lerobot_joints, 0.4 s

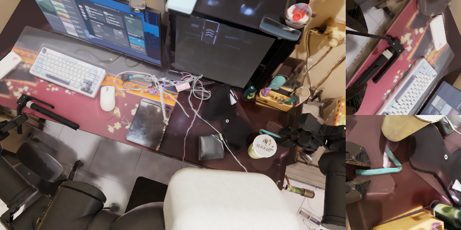R joints -22 -29 12 -68 26 5 78, 472 -280 9, 10 49 -87, 98 -20 0, 25. L joints 8 25 69 -87 -10 63 -63, 218 727 93, 67 13 -73, 49 -82 31, 92. Camera 104 65 1052, 30 9 -95, 30 -95 0
{"right_j1.pos": -22.0, "right_j2.pos": -28.9, "right_j3.pos": 11.6, "right_j4.pos": -67.6, "right_j5.pos": 26.5, "right_j6.pos": 4.6, "right_j7.pos": 78.3, "right_grip.pos": 27, "left_j1.pos": 7.7, "left_j2.pos": 25.5, "left_j3.pos": 69.2, "left_j4.pos": -86.6, "left_j5.pos": -10.0, "left_j6.pos": 63.3, "left_j7.pos": -62.7, "left_grip.pos": 100}

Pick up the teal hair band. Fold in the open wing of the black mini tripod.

{"right_j1.pos": -22.6, "right_j2.pos": -28.8, "right_j3.pos": 11.9, "right_j4.pos": -66.8, "right_j5.pos": 26.6, "right_j6.pos": 4.2, "right_j7.pos": 78.3, "right_grip.pos": 26, "left_j1.pos": 7.7, "left_j2.pos": 25.5, "left_j3.pos": 69.2, "left_j4.pos": -86.6, "left_j5.pos": -10.0, "left_j6.pos": 63.3, "left_j7.pos": -62.7, "left_grip.pos": 100}
